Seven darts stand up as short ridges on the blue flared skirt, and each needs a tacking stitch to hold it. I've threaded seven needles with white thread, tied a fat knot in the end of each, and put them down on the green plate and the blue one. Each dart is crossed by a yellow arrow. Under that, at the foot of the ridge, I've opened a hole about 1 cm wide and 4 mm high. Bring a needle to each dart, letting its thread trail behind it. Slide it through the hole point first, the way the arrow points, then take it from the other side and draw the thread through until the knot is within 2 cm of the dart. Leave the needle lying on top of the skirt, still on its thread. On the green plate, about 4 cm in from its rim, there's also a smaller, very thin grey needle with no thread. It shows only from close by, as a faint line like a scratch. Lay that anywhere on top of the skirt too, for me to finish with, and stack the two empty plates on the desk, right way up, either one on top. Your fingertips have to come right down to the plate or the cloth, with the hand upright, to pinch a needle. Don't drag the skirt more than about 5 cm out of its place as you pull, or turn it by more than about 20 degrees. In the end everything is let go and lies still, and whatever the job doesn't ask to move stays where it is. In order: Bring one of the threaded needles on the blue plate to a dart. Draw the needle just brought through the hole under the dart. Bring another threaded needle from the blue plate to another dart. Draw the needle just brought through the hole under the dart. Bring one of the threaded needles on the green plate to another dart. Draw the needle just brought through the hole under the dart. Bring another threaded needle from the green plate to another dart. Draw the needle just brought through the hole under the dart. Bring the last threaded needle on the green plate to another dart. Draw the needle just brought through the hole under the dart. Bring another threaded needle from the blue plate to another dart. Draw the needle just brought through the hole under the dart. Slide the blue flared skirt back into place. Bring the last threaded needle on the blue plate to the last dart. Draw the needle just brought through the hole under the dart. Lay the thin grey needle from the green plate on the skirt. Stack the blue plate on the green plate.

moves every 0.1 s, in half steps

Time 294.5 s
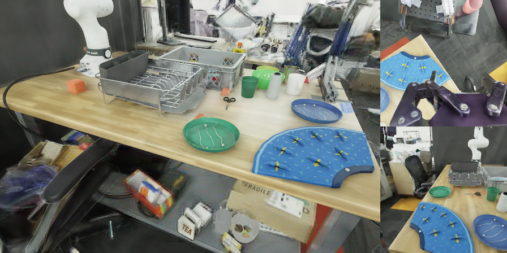C533 R581510335496596474416482448088e648422252

R496502512500504500460
R492504524502506498460
R482508554504514496460
R475510580506520494460
R467512610508526490460
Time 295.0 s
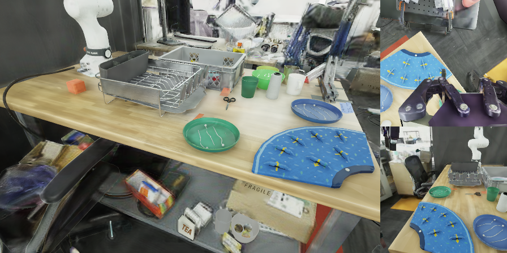C533 R579512341494597477413484453049e645422256

R463516630510530488462
R459518642512534486472
R455520648512534486482
R455520646514534486492
R455518642516534488500
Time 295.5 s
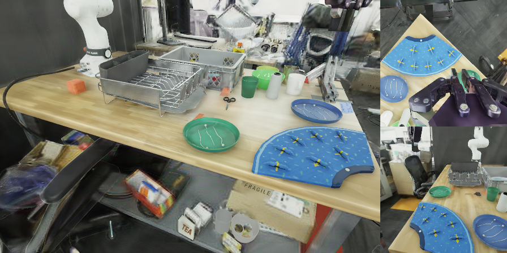C533 R572515364496599486405492471016e635421271

R459516632516532490500
R463514622516528492500
R469510606514524492500
R473508594514522494500
R479504578512518494500
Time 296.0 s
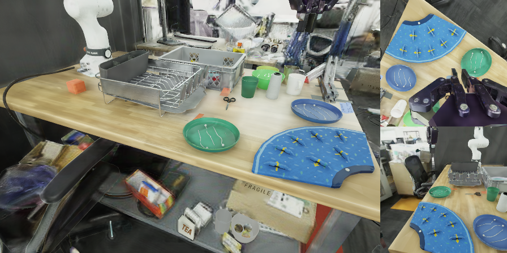C533 R566519382498600495401498486016e628423284

R482502566510516496500
R488500550508512496500
R492498538506508496500
R496498526504506496500
R498496520
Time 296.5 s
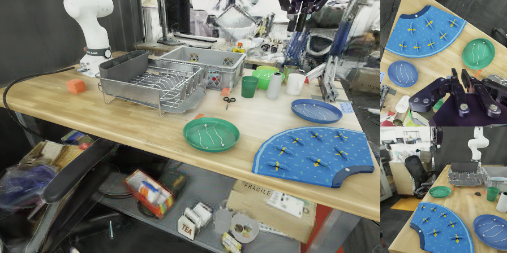C533 R564519388499600499400499492016e625424288

R500496516
R500496512
R502498512
R502498510
R502498510
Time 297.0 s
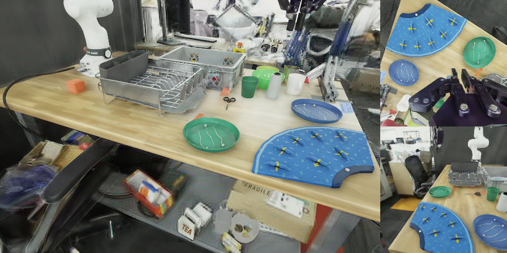C533 R564519389500600500400500493016e625425289

R500498506
hold
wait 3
R502500496
R502500496
hold
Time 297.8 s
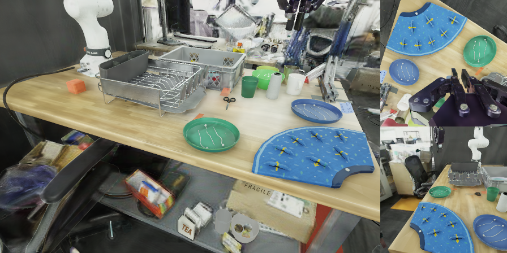C533 R563519390500600500400500493016e624425290

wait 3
R508508506
R516518512500498502500
R538546528500496502500
R558572544500492502500
R582606565502490502500
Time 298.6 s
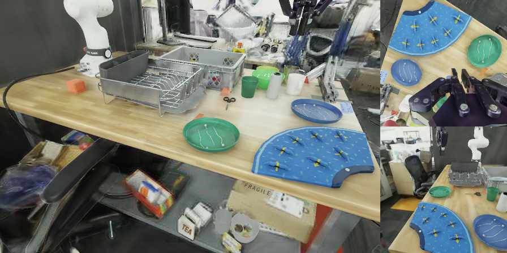C533 R569524394501600499400501493016e624426292

R601632579502488502500
R617654591502486502500
R627668599502486504500
R631676605502486504500
R631680609502486506500
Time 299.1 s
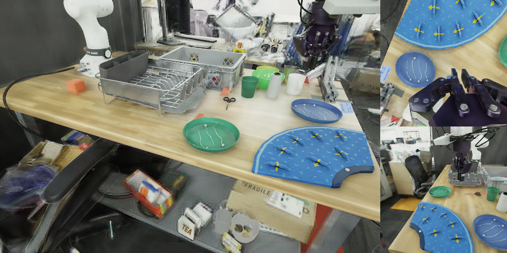C533 R594552410502600499401502486016e624434308

R625674609502486506500
R619666613502486504500
R605650609504486504500
R593638605504486504500
R573618591504488504500
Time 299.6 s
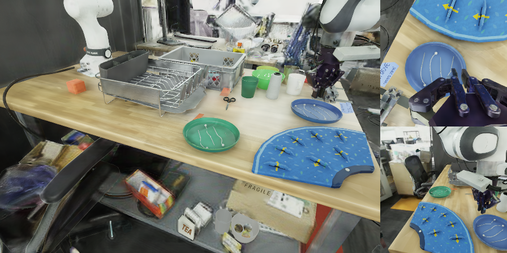C533 R616579425502600498402502480016e627448327

R557602580504490504500
R530574560504494504500
R512552544506494506500
R498532532506496506500
R492520522506496506500
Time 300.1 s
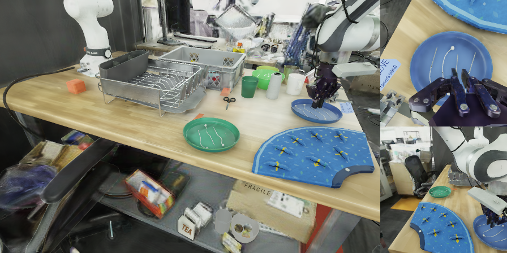C533 R625594433502600497403501477016e629461337

R492512516506498504500
R494508514506498504500
R496504512504498504500
R496504510504498504500
R496502510504498504500
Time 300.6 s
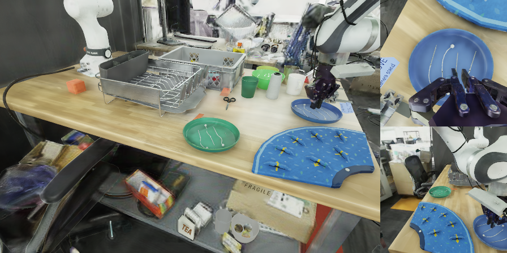C533 R624595434501600498403501477016e629462337

R496504508504498504500
R498504508
R500504506
hold
hold
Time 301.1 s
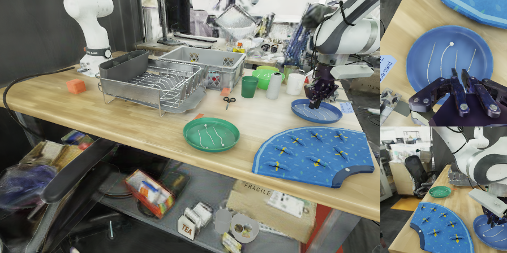C533 R623596435500600499403499476016e629463338

hold
hold
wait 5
R500502500
R500508500
R500512502
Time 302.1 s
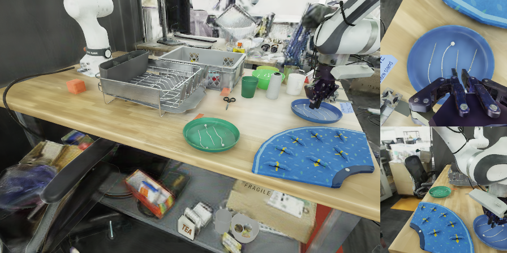C533 R624596435500600499403500476016e629463338

R500518502
R500524504500502500500
R500526506
R500526508
R500524508502504500500
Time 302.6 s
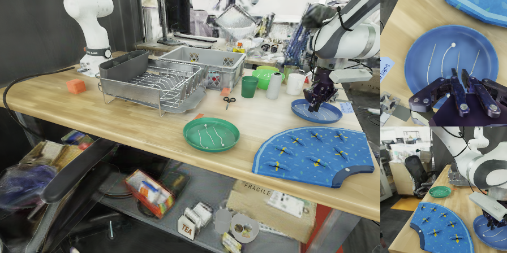C533 R624599436500600499403499477016e629465339

R500522508
R500518506
R500516506
R500512504
R498510504
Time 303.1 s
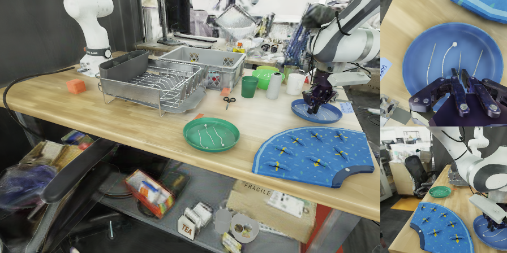C533 R624602436500600500403500477016e629467340

R498510502
R500512502
R500512502
R500512502
R500512502
R498512502
R498512502
R500512500
R500512500
R500512500
R500510500
R500510500
R500510500
R500510500
R500512500500502498484
R500512500500502498484
R498512500498502498488
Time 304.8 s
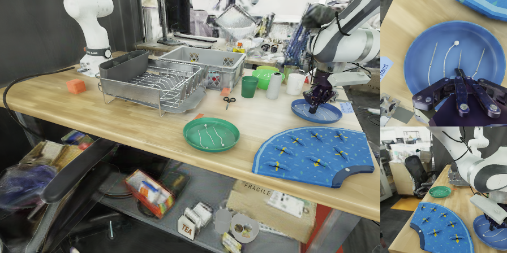C533 R624602437500600500403500478002e629468340

R494512496
R494512496
R494512494
R496502494
R496494494
R496470494
R496446494
R496416494
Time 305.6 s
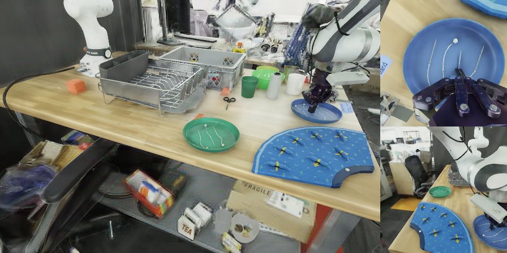C533 R624601438500600501402500478001e628467340

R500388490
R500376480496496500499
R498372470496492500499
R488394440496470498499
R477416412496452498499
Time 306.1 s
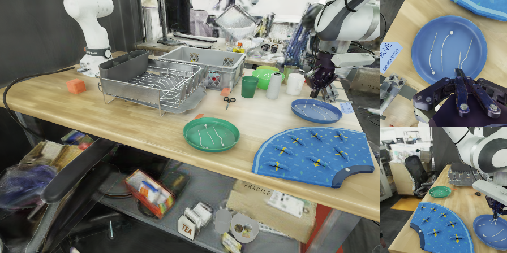C533 R622586440499600502403500475001e628460336

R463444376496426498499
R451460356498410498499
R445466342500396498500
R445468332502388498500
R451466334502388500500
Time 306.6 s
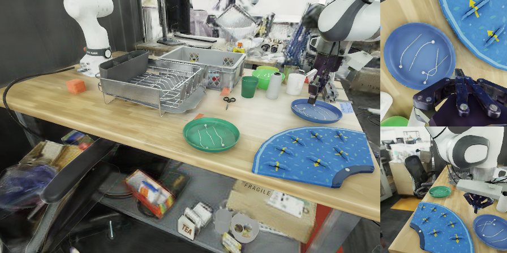C533 R609584419498600500434499425000e628448326

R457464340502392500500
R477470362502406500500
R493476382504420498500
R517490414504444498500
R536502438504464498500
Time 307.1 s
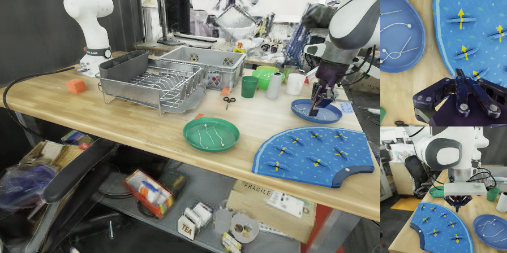C533 R603585400496600499477498403000e630440319

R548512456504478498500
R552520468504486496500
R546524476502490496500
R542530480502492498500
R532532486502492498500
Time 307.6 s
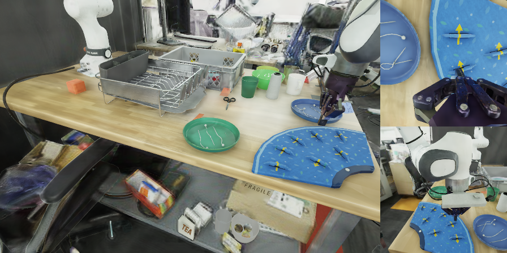C533 R610592396497600499482499402000e632441321

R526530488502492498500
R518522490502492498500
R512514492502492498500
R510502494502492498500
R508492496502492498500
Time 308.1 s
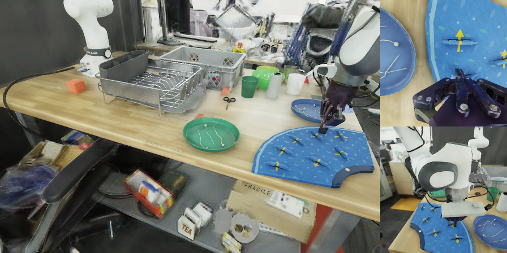C533 R612598395497600499482498402000e633444324

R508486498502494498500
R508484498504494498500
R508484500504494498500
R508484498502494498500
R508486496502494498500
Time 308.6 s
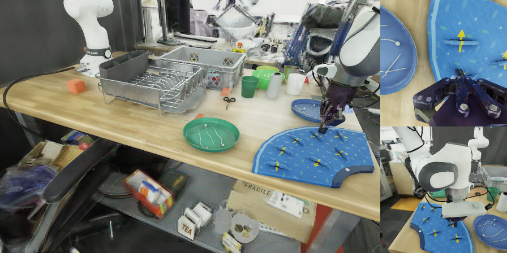C533 R612598396497600500484499401000e633444324

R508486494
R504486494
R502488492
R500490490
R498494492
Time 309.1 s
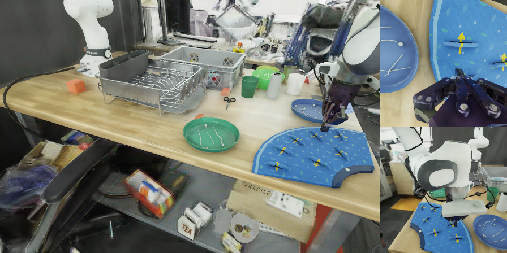C533 R613596395498600501485500401000e633443323

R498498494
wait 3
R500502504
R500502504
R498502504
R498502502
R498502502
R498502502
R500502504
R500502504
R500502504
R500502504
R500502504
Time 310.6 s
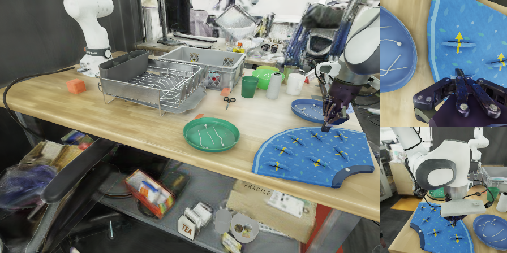C533 R613596395498600500485500401000e634443322

R500500502500500500514
R498496502500500500514
R502490512500508500511
R504484520498514500500
R512484544498532498500
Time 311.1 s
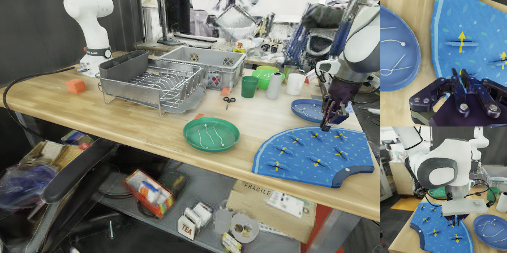C533 R613594397498600502482501402014e634443323

R520488564496548498500
R529494590496564498500
R529504608496574498500
R527512614494578498500
R523520616494580498500
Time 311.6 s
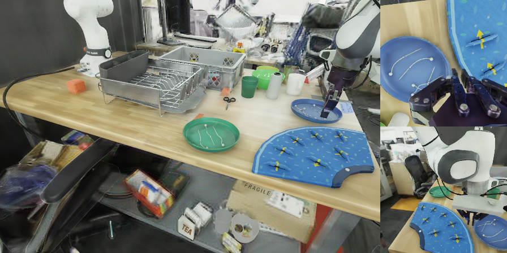C533 R620591414499600502445501416014e633447326

R517524602494570498500
R513528588494558498500
R502528558494540498500
R498528536496524500500
R492524516496514500500
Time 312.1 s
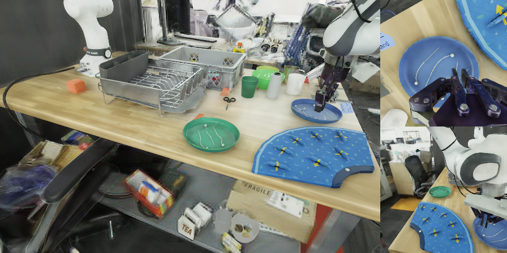C533 R623594426500600502424501435014e631455333

R492518506496508500500
R492512502496506500500
R494508500496506500500
R494506498496506498500
R494506498496506498500
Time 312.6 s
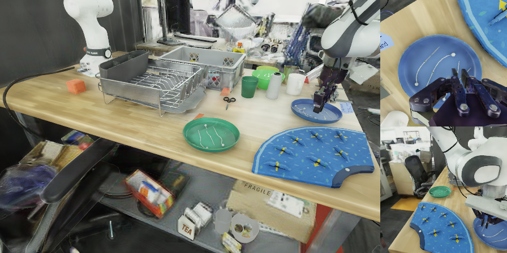C533 R623595427500600502423501436014e631457334

R494506496496504498500
R494506498
R496504498
hold
hold
